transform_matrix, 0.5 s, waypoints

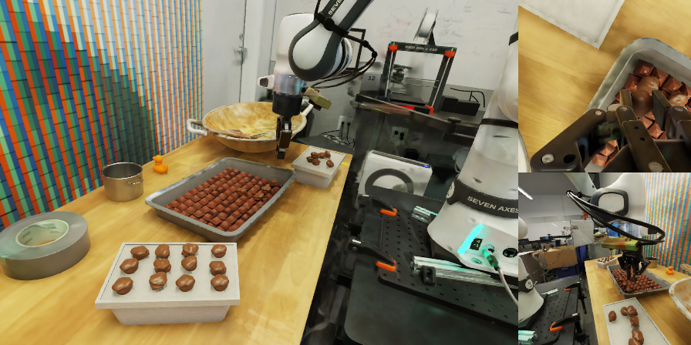R 466 -54 111, -1 0 -100, -47 88 1, 21. Camera 213 680 414, 35 -83 -43, -90 -43 9
matrix: -0.884 -0.467 -0.006 0.466 -0.467 0.884 0.003 -0.054 0.004 0.005 -1.000 0.111; gripper: 0.021

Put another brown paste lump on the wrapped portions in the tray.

matrix: -0.887 -0.462 -0.006 0.506 -0.462 0.887 0.003 0.012 0.004 0.005 -1.000 0.093
